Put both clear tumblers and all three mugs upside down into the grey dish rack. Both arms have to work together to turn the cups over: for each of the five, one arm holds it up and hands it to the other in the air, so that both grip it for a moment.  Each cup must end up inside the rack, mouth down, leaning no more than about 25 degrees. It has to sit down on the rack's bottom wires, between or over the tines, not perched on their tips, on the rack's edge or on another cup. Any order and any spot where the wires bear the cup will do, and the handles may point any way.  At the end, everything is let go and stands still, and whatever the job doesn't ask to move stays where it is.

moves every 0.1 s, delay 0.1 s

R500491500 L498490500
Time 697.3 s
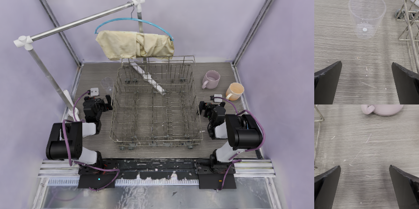C560 R573733376501533594600505497089 L418720382503529596600490500089

R500482500 L497480500
R500466501 L495462498500501501500
R500453503 L493443499
R504445507498502500500 L493428495500505503500
R508444508494505500500 L494426486496508505500
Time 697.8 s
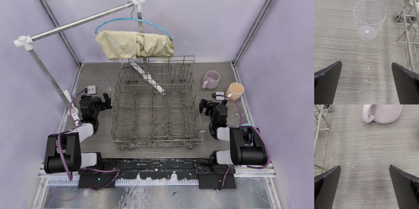C560 R573723376501530595600505497089 L416711381502529596600490501089

R514465509488508501460 L497441479491510506500
R519487507484511501460 L501457474488511506500
R523506505481514502465 L505472472485512505500
R521512502483513502491 L506486477486510504500
R524504506486514502495 L510481475488512505500
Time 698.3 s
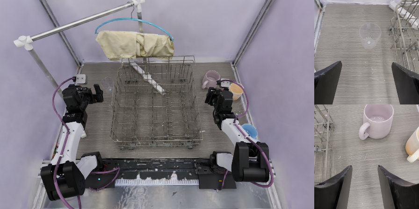C560 R576709381507538592599504490046 L412687376507533594600497494089

R527497511488516502500 L515475472489514507500
R529493514490516501500 L516470472491515507500
R533494517489518502500 L524466474493519504500
R537498518486520503500 L533471475492523500500
R542502521484522504500 L541477476490527498500
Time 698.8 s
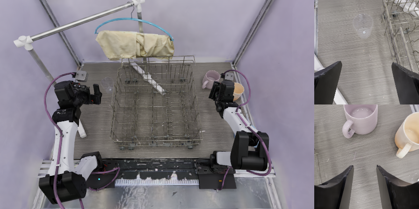C560 R584709385520553583597503475043 L416677368517544588598501480089

R544504521483522504500 L547480478490530496500
R542508516484521504500 L552487479490531498500
R537508512485519504500 L554493479491531499500
R527506506489515503500 L544495481494525500500
R521504503491512502500 L536495484496521500500
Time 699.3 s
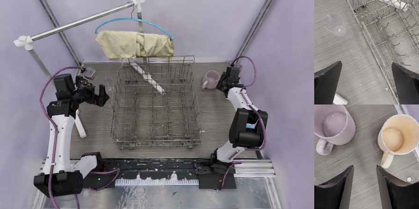C560 R597711395533568566589501455043 L430672362543553573588496452089

R518502502493510502500 L530494487498517501500
R518499504495510501500 L529492489499516501500
R518498505496509501500 L526491491500515501500
R514497502497508500500 L518491493501511500500
R511496500498506499500 L516491495501509500500
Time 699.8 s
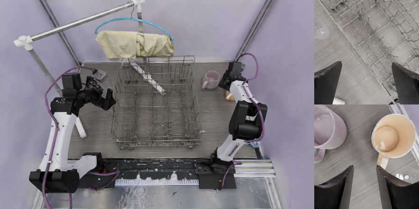C560 R601713396535574557585499448043 L439673358553558562578495438089

R508495500500505499500 L516491495501509500500
R508495501500504499500 L517491495501509500500
R508494502501504498500 L516491495502509501500
R508494502501504498500 L515491495502508501500
R507494502501504498500 L514491496502508501500
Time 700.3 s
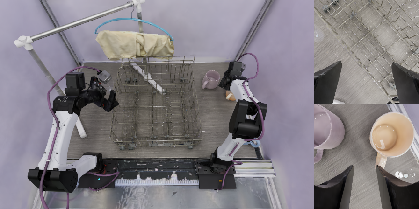C560 R601713396536575555584499446043 L442674357556559558574495433089

R506496501501503499500 L511490497502506500500
R503498500 L507490499502504500500
L505490499502504500500
L505490499502503500500
L505490500502503500500
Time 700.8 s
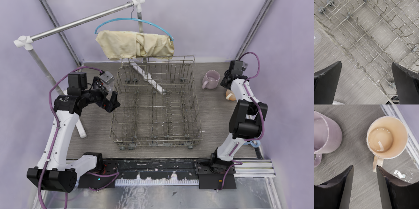C560 R603712396539574554582498443043 L444674356558560555572495430089

L505491499502503500500
L504492500502503500500
L503495499
L502498499
L502500499
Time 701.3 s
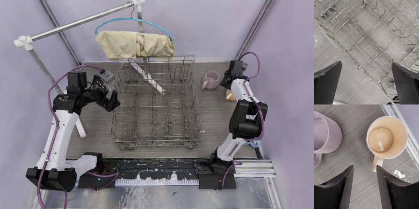C560 R603712396539574554582498443043 L445671356558559556570497429089

hold
hold
hold
R506503507 L503499501497499497500
R512504513 L505497502495498495500
R518514520 L508495503490496492500
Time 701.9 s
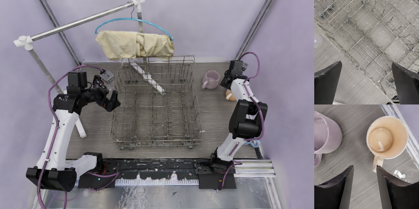C560 R603712397539574554582498443043 L445671356559559554570496428089

R522521524500498500500 L510494503487495489500
R518527525 L513492503482493486500
R515528526502496500500 L515492502479492484500
R510523526504496500500 L516491502477491482500
R509517525505496500500 L517491501476490482500
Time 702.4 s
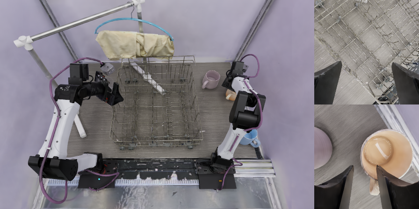C560 R610724402540577550581496442043 L449668360564560548572477434089

R508511523506497500500 L518491501475490481460
R507509520505497500500 L518490501474490481460
R504504515505497500500 L519489501474490481467
R502499512504497500500 L519489501474490481493
R501496509504497500500 L520488502474490481500
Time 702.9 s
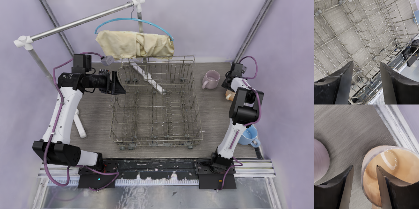C560 R613731407540576551581497442043 L456665363571558540570447452047

R500495508503497500500 L521487502474491481500
R500495508503497500460 L521486503474491481500
R500496507503497500460 L521486503474491481500
R500497506503498500471 L521485503474491481500
R500498504502499500492 L522484503474491481500
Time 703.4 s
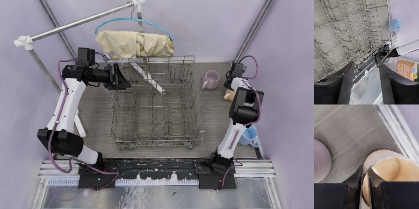C560 R613730408539576553582498443009 L462661366579552532560423478045

R501498504502499500492 L521484505476491482500
R501499503502500500492 L519484507478491482500
R501490502 L516485507482492484500
R501481501 L514486508484493486500
R496469495503500504492 L510491505489495490500
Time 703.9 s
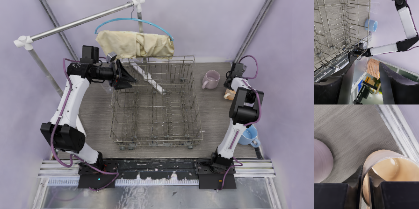C560 R613730409537575554583499444009 L469656367585544527545411505045

R491456490506500507492 L507496504492497494500
R492457490506501507492 L503499503495498496500
R487445487510502509492 L502502502497499498500
R483439485512502511492 L501502502
R478440481513502513492 L501503502
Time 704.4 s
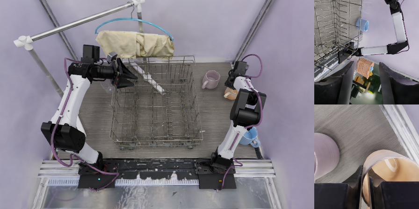C560 R610723407531576557583507445009 L471654368587541527539409512045

R474443478512502515492 L501503502
R472448476511501516492 L500504501
R470451477511501517492 L500504500
R476464481508501514492 L500504500
R475464481508501514492 L500503500
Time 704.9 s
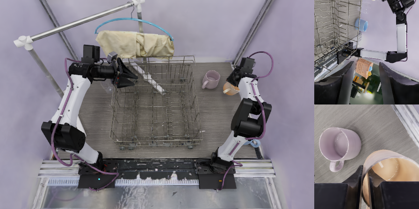C560 R603705403520571567580528447009 L471654369587541527538409513045

R474461482509501515492
R470457479510501516492
R475461481508502514492
R472458482510501514492
R469460482510501516492
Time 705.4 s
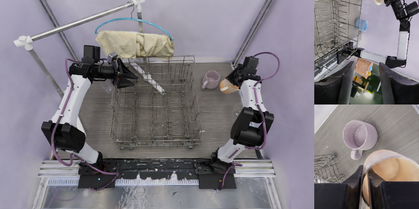C560 R595694400511567574574544449009 L471655369587541527538409514045

R464460480511500518492
R458459478511500519492
R454459479512500520492
R452461481512499520492
R449466482512498521492
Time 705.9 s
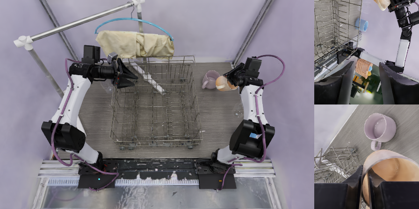C560 R586682395502559580564561453009 L471655369587541527538409514045

R449468483513498521492
R452469485514499520492
R450469486515499520492
R450468487516499520492
R450469488516500520492
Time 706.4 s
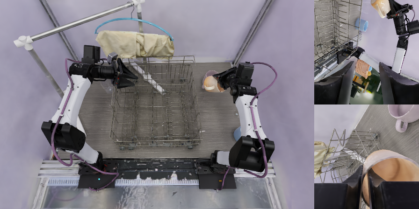C560 R569676389490551585550577460009 L471655369587541527538409514045

R451470488516500520492
R453471489516502521492
R456471489516503521492
R458471490516504521492
R459469490517504521492
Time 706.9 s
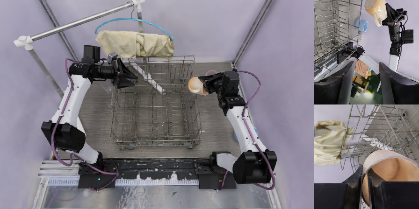C560 R548673383477539589535589470009 L471655369587541527538409514045

R460467490518504522492
R461466490518505523492
R462464490518505523492
R463463490518506524492
R465461489518506525492
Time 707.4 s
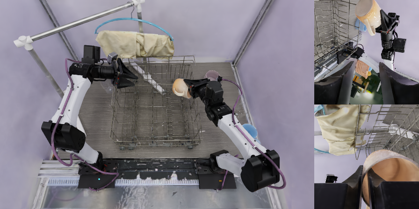C560 R529672379470525592519596480009 L471655369587541527538409514045

R466461490518506526492
R467463491518507526492
R470467492516507526492
R476468492515507524492
R483466492514506523492
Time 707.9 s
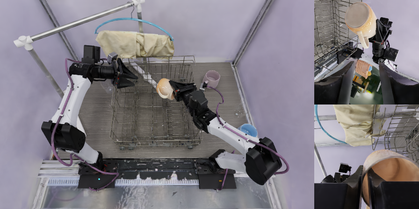C560 R510669374466508594501600492009 L471655369587541527538409514045

R490465493513506522492
R498467495511506519492
R500471494509505517492
R500475493508504516492
R498478492507503515492
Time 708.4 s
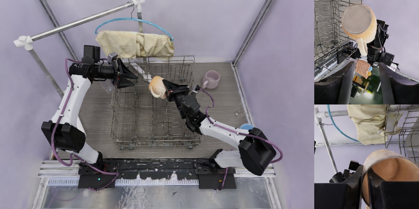C560 R503665374469496595489599501009 L471655369587541527538409514045

R496480492507501514492
R497481492506501513492
R498481492506501513492
R498481491506501513492
R499481491506501513492
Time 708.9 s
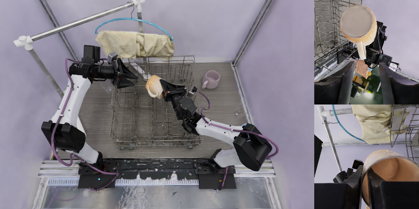C560 R500664373470491595484599504009 L471655369587541527538409514045

R502481493505501512492
R504482493504501510492
R506482494504501510492
R505483493503500509492
R505483493503500509492
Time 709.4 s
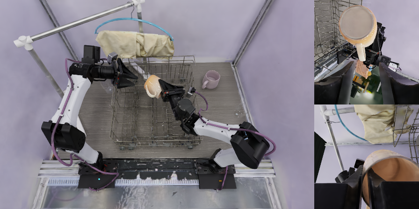C560 R499663373472489595482598506009 L471655369587541527538409514045

R504485494503500508492
R504487494503500506492
R504490496502500504492
R503494497
R502496498
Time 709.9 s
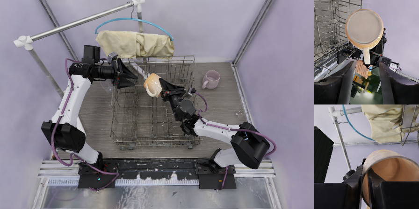C560 R499659371473484595475596509009 L471655369587541527538409514045

hold
R499503500
R498505501
R498504501
R498504501
R498504501
R498504501
R498504501
R498503501
R498503501 L505500498498501501500
R498503501 L511501497495502503500
R499503501 L519501495492504506500
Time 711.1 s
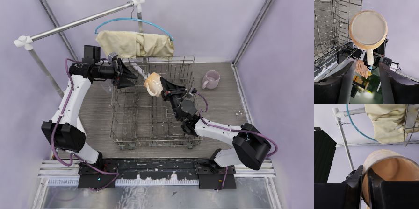C560 R500658371474483595473596510009 L472655368587541526539409514045

R499502501 L524500495490504508500
R499502500 L525501492493502508500
L523504489495500506500
L518505489496498505500
L514505492497497503500
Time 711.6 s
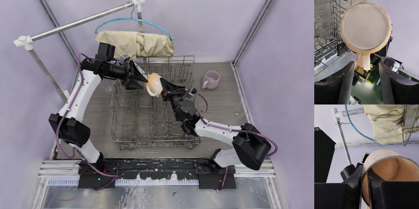C560 R500658371473484595474596509009 L483657365586549514546413519045

L511504496499496502500
L509501497501495501500
L507496497503496500500
L504490498504496499500
L503488498505496499500
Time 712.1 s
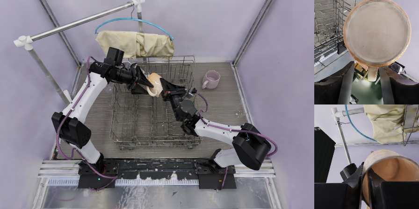C560 R500658371473484595474596509009 L488663363584553511549416524045

L503489498505496499500
L505492497504496499500
L505491497504497499500
L502490499504497499500
L500488500504497499500
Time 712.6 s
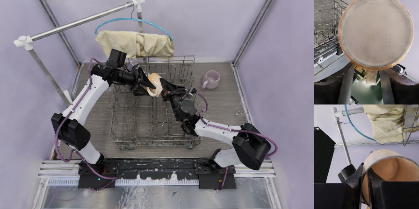C560 R500658371473484595474596509009 L491663361584552512549416523045

L498488501504497499500
L498489500504497499500
L497489500504497499460
L497489500504497499460
L498490500503497499469
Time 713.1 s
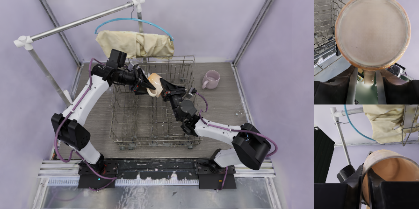C560 R500659371473484595475596509009 L491663361584552513548416523022

R501498501 L498492500503498499488
R502499502 L499493501503499499488
R502500502 L499494501502499499488
R502500502 L499495502
R502501502 L499495502
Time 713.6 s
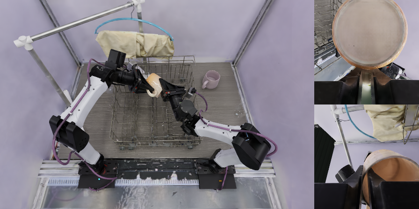C560 R499658370471483594474596509009 L490662361584552515548416523013

R502501502 L499495502
R502501502 L500495501
R502501502 L500495501
R502501502 L500495501
R502501502 L500496501
L501496500
L501496501
L501496501
L501497501
L501497501
L501497500
L500497500
L500498500
hold
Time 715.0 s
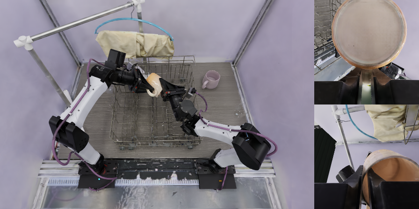C560 R499658370472483594473596509009 L491661361584552516548415523013

R500502500
R500502500500500499528
R500502500500500499528
R499502500500500499525
R495501498500497499500
R494501498500496499500
R494501498500496499500
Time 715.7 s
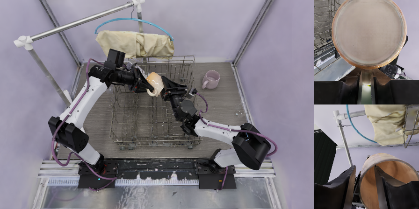C560 R501658371476483596473596510036 L491660361584551517547415521013

R494501498500496499500
R495501498500497499500
R496501498 L500502500
R505504493 L500502500
R514506488 L500503500
R526512482500500499500 L500503500
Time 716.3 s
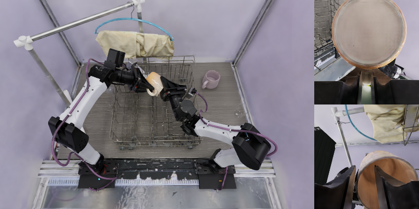C560 R500658370473484595473596509036 L491660361585551517547414521013

R537518478499500498500 L500504499
R534518482498501498500 L500504500
R534522490494501492500 L502506500501502502490
R533528497490501487500 L503508499503503504490
R528532500488501485500 L504509500504503504490
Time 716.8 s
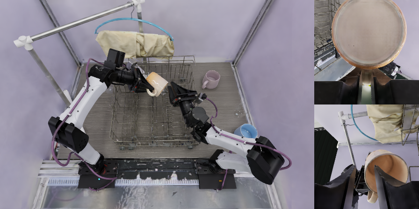C560 R512659364473484595474596509036 L490660361584551517548414520013

R528539504485500481500 L506513501507504508490
R525547507481499477500 L510518500510505511490
R529552511478500473500 L514524499514508514490
R532547510479500472500 L515529499517509516490
R530538508480498473500 L514531500519509518490
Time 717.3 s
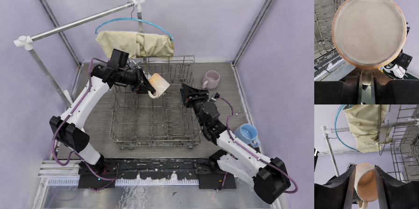C560 R527669367476505597494600494036 L493663359581556517556417507013

R531536507481498473500 L513532502521509519490
R532536506480498473507 L512532504522509520490
R533537505480498473507 L512532505522508520490
R534537505480498473505 L512533507523508520490
R536536504481498473500 L512532508523508520490
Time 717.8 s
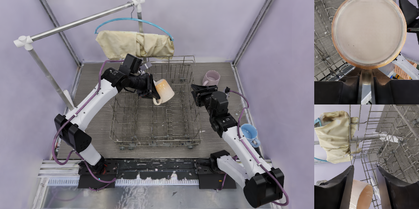C560 R540678371482529594518595474042 L497670357573566519569429483013

R539535502481498473500 L512533509524508519490
R541531500482498473500 L512535511524508519490
R529522498487498480500 L509530512518504515490
R530521497488498480500 L508532513518504515490
R533521497487498479500 L509534514518504516490
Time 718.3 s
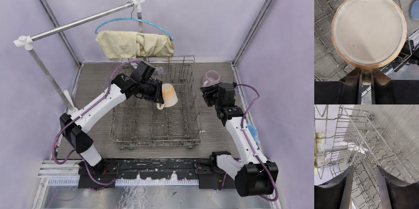C560 R556689373495554584543577453042 L502678355562573528576452456013

R531516499490499482500 L508531512516503514490
R536516499489500481500 L510533511517504514490
R538517497488499479500 L510534512518504514490
R535514498490500481500 L508530513516503513490
R540515497489501480500 L509529514516503512490
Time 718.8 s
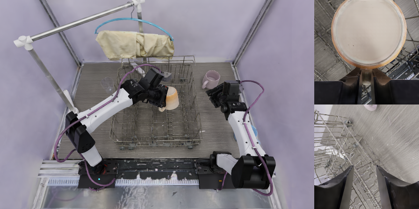C560 R565695372503565576555563445042 L505685355555576534577469443013

R544517495488501478500 L509528514516502512490
R541513496489502480500 L507525513515501510490
R545514497488502478500 L507524512514501510490
R546515496487502477500 L506523511513501509490
R542513496489502479500 L504520512511499508490
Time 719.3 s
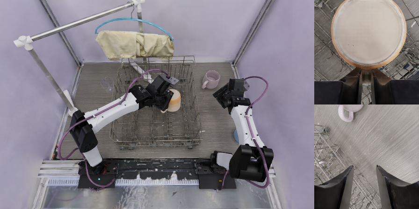C560 R579701371516573566565542437042 L509692357550577541574487434013

R546514495488502478500 L502517510509498506490
R547513494488502478500 L501514509506497504490
R544510496489502479500 L500512508505496503490
R542509496490502480500 L499512507505496503490
R537506497491502481500 L499512506504496503490
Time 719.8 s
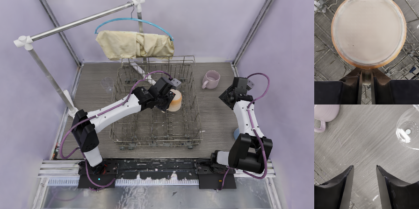C560 R592708369530577556571521433042 L510694358548576544573493432013

R535504498493502482500 L499511505503497503490
R533501500494503484500 L500507504502497502490
R526498501497503487500 L500502503
R524497502497503488500 L499500502
R522497502498502489500
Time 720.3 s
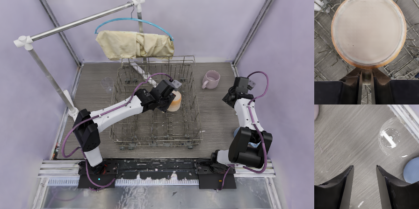C560 R600711368539578549573506432042 L510697359545576547574498433013

R523497502498503489500
R523498502498503489500 L499499499
R522498502498503489500 L500498499
R522498502498503489500 L500498499
R519497502499503490500 L500498499
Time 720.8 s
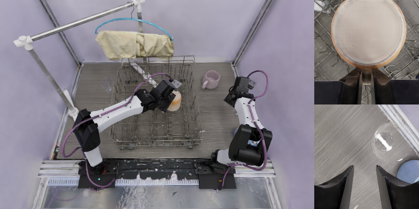C560 R603712368543578546574500433042 L510697360545576548575498434013

R517496501499503491500 L500498499
R515495501500503492500 L500498499
R513496501500503493500
R513496501500503494500
R512496501500503494500
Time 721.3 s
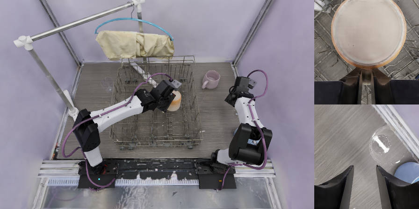C560 R605712368545577546574497433042 L510697360545576548575498434013

R511497501500503495500
R508497501500502496500
R504497501
R502497501 L500498500
L501498500
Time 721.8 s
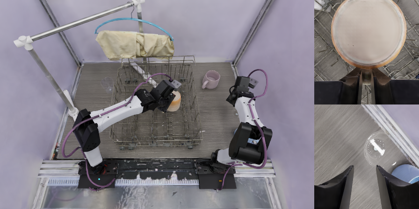C560 R608712368550574544572493431042 L509697359544576548575498434013

L501497500
L501497500
R499501499 L501497500
R499501499 L501498500
R499501499 L501498500
R499501499 L501498500
R499501499 L501498500
R499501499 L501498500
R499501499 L501498500
R502509503 L502508500
R505517506 L504518500
R509528511 L505529500
R511536514 L504541499
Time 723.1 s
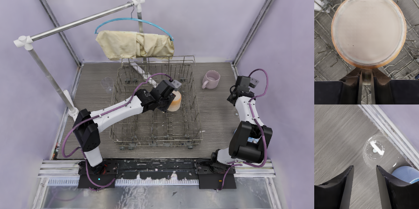C560 R610713369551574544571492430042 L510698359545575548575497434013

R509538513 L501546498
R508536512 L501545499
R505528511 L502541501
R504523510503498501500 L504539502
R501517506502498501500 L503538501
